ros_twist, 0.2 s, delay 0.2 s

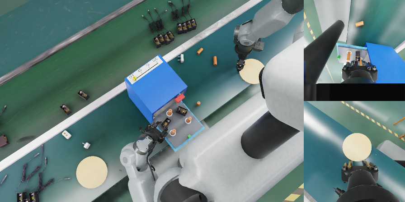R 259 -484 13, -18 -14 -97, -61 79 0, 48. L 222 70 145, 17 -63 -76, 97 26 0, 35. Camera 89 247 1242, 22 -18 -96, -58 -81 1

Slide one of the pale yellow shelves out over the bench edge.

right_twist: {linear: {x: -0.034, y: -0.031, z: 0.001}, angular: {x: 0.00, y: 0.00, z: 0.00}}
right_gripper: {position: 0.048}
left_twist: {linear: {x: 0.000, y: 0.000, z: 0.000}, angular: {x: 0.00, y: 0.00, z: 0.00}}
left_gripper: {position: 0.036}
